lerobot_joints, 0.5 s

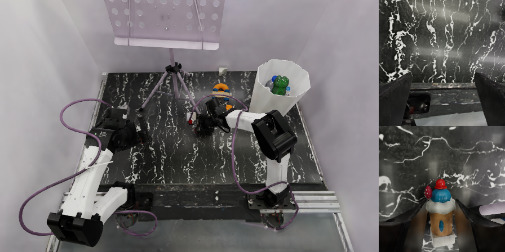R joints 33 113 68 -11 -28 -52, 349 -10 28, 15 66 -74, 98 0 21, 38. L joints -11 53 57 -61 3 -26, 201 246 189, 53 -14 -84, 19 -94 28, 92. Camera -182 25 950, 51 2 -86, 0 -100 -2
{"right_j1.pos": 33.2, "right_j2.pos": 112.8, "right_j3.pos": 67.6, "right_j4.pos": -10.8, "right_j5.pos": -28.4, "right_j6.pos": -52.2, "right_grip.pos": 41, "left_j1.pos": -10.7, "left_j2.pos": 52.6, "left_j3.pos": 56.7, "left_j4.pos": -60.8, "left_j5.pos": 3.2, "left_j6.pos": -26.0, "left_grip.pos": 100}

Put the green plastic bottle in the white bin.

{"right_j1.pos": 28.0, "right_j2.pos": 118.7, "right_j3.pos": 82.6, "right_j4.pos": -40.3, "right_j5.pos": -45.4, "right_j6.pos": -88.3, "right_grip.pos": 35, "left_j1.pos": -10.7, "left_j2.pos": 52.6, "left_j3.pos": 56.7, "left_j4.pos": -60.8, "left_j5.pos": 3.2, "left_j6.pos": -26.0, "left_grip.pos": 100}
